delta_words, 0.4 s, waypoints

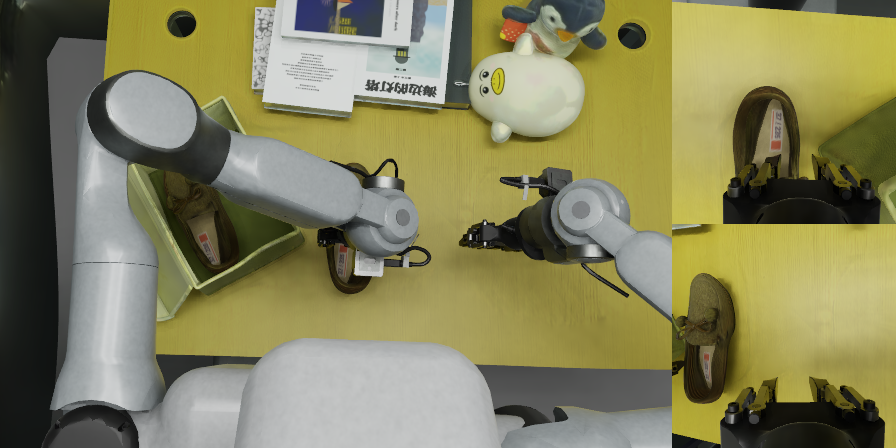R 227 1198 168, -33 94 1, 94 33 -3, 37. L -1 1238 175, -20 98 0, -98 -20 2, 37. Camera 1338, 0 99 17, 100 0 0

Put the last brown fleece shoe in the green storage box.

R right 0 tipaway 0 open 1 L left 9 down 47 away 2 tipleft 2 open 1
